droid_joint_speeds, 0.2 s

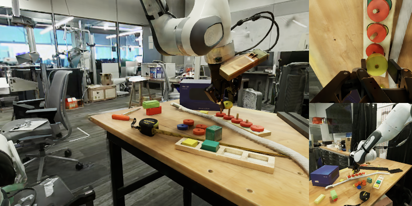R joints 13 18 -8 -123 10 167 -74, 674 45 74, 44 3 -90, -85 35 -41, 35. Camera 58 -288 220, 64 74 -21, 75 -66 -1

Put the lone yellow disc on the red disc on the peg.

[0.00, 0.01, 0.00, 0.00, 0.00, 0.00, 0.00, 1.00]
